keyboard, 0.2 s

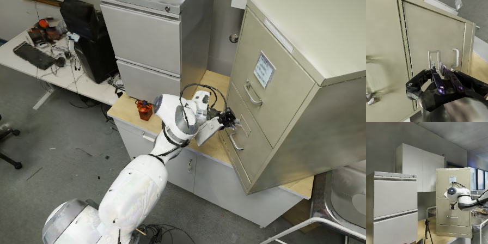R 213 749 536, 86 50 14, -50 87 -5, 16. Camera 1106, -1 81 59, 100 1 0

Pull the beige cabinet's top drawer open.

> a25 r33 s5 i1 q1 l2 z10
